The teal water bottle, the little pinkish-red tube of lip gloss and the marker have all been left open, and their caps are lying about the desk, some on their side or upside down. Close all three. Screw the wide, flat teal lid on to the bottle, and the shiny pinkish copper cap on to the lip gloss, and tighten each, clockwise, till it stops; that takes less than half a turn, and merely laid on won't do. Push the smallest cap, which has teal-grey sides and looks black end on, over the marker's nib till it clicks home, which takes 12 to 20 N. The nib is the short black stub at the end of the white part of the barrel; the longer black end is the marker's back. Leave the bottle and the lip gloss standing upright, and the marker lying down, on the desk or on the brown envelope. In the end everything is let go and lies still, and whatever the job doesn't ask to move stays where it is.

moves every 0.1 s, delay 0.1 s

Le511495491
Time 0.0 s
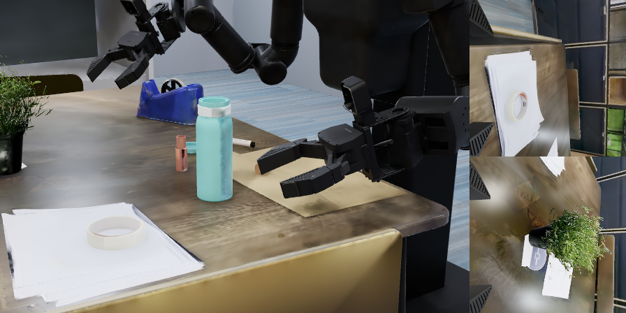C517 R414577635444556439426498567108e521574696 L507586491408529473471499596108e622575572

Le521489482
L501503501e525486479
L501505502e524484478
L500504502e522483478
L500504502e521482477
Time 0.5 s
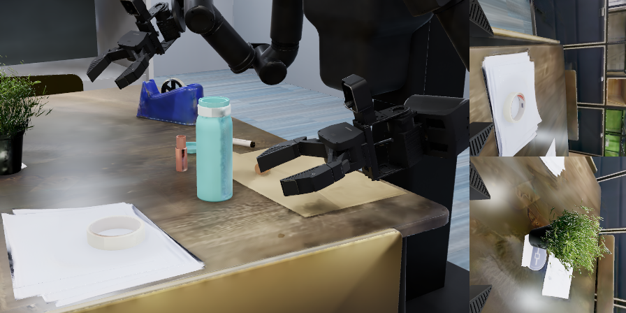C517 R414577635444556439426498567108e521574696 L507585491408528472471499596108e631570564

L501503501e523477472
L501504501e523474470
L501503501e521472468
L501502500e519469466
L501502500e517467465
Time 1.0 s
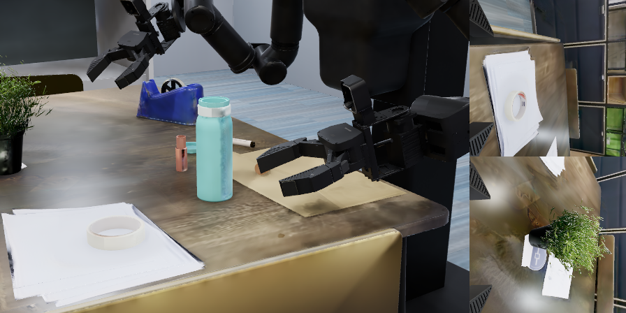C517 R414577635444556439426498567108e521574696 L507585491408528473472499596108e639562554

L501503500e514466464
L501502499e510471470
L501503499
hold
hold
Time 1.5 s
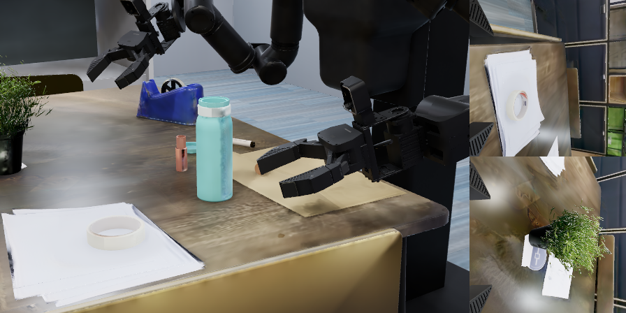C517 R414577635444556439426498567108e521574696 L507586492408529473472499596108e643553545

L500499498
hold
hold
Re500500502
R501499498501498501500e498498506
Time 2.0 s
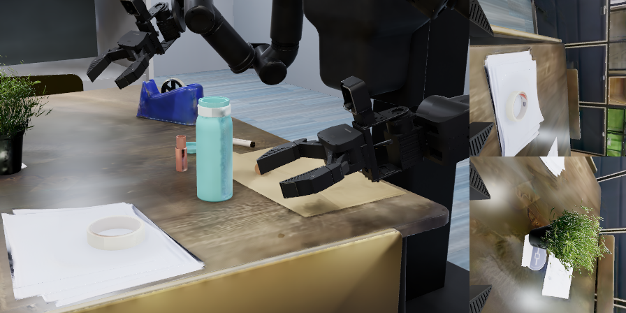C517 R414577635444556439426498567108e521573697 L507586491408529473471499596108e643551543

R503499496502497501500e496496512
R506500493503495502500e495493519
R509500490504493502500e494491524
R513502489505493501500e491488527
R517504488506492501500e490485530
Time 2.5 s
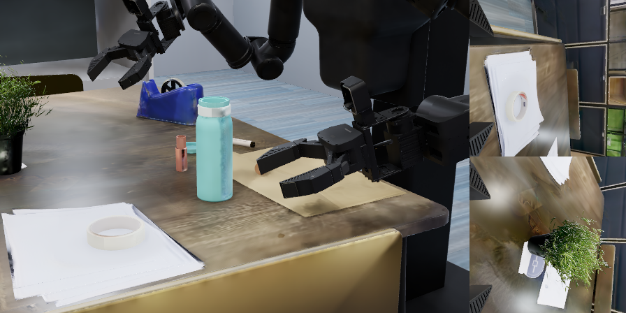C517 R417577631447557437421494561108e518570704 L507586491408529473471499596108e643551542

R522507487507490501500e489481533
R527510487507489500500e488478534
R532514488508489498500e487475533
R536518490508489497500e485473531
R540520492509489496500e485471529
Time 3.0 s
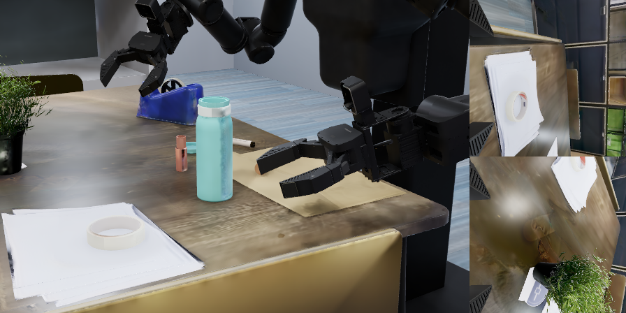C517 R430581624459564435411488545108e512560720 L507586491408529473471499596108e643551542

R544522496510489495500e484469527
R546522501510490494500e484468524
R547524505510491493500e485468521
R546523509509492493500e486469518
R543520511509493493500e487470515
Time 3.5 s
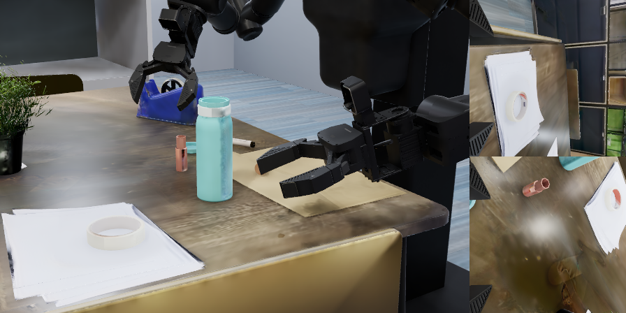C517 R452592624477577441404492528108e504545732 L507586491408529473471499596108e643551542

R540518514509494493500e486473510
R534515514508495494500e488477507
R528513513507496495500e491481505
R521509510505497497500e493486503
R513505506503498498500e496492502
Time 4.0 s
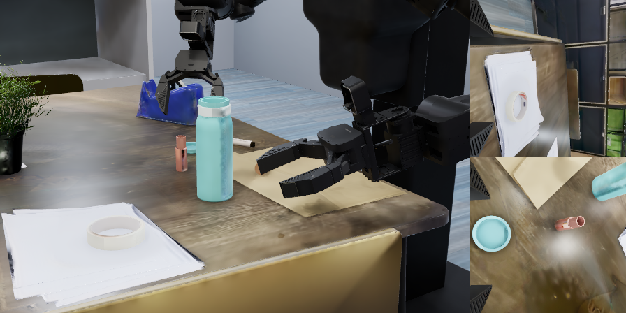C517 R469599630490586450402499519108e498533737 L507586491408529473471499596108e643551542

R507502503e498497500
R502501501
hold
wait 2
R501504498500500500496
R500508496
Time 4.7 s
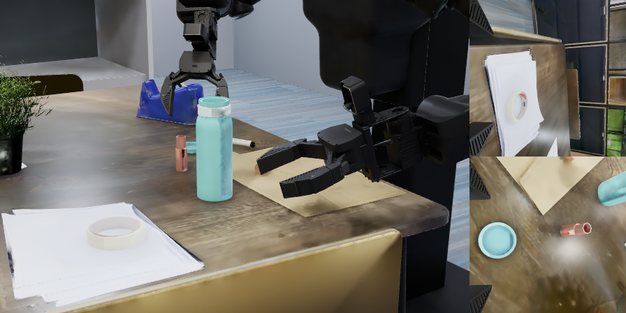C517 R472600631492587452402501517108e498532737 L507586491408529473471499596108e643551542

R499513493500500500489
R498516492501500500490
R499516491500500500487
R498515490499500500491
R500513492500500499490
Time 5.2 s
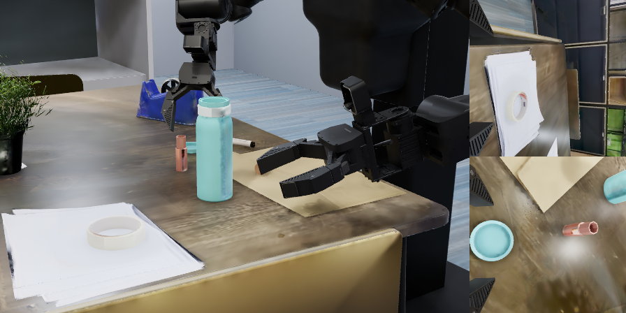C517 R471607628492588452401500517094e496535734 L507586491408529473471499596108e643551542

R500511493500500500493
R499508494500500500494
R500507496
R499504497
R500502498
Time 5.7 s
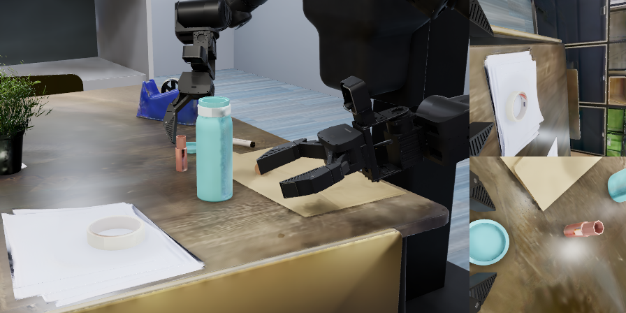C517 R471612625492588453401500517084e495538731 L507586491408529473471499596108e643551542

R499501498499501500460
R499501499499501500460
R500501500500500500460
R500501500500500500460
R500500500500500500460
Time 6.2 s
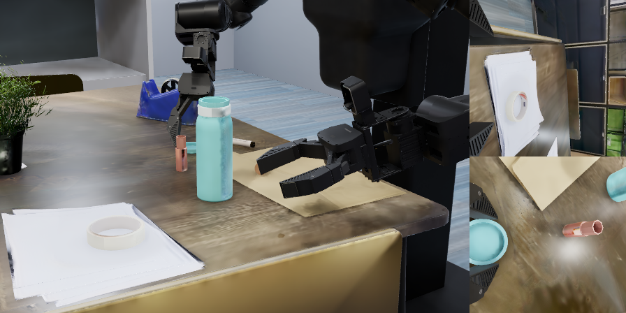C517 R471612624492587452401500517063e496539731 L507586491408529473471499596108e644551543

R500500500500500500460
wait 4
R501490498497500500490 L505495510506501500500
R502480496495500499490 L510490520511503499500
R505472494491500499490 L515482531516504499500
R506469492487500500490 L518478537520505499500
